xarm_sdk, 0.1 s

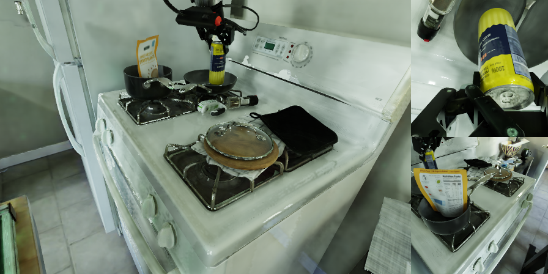R 783 263 189, 45 14 -88, -29 96 0, 58. Camera 222 -372 353, 54 65 -53, 79 -61 5
arm.set_servo_cartesian([782.6, 262.6, 189.1, 179.9, 28.0, -163.0])
arm.set_gripper_position(556)

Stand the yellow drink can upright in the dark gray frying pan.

arm.set_servo_cartesian([782.5, 262.6, 179.1, 180.0, 27.8, -162.9])
arm.set_gripper_position(172)
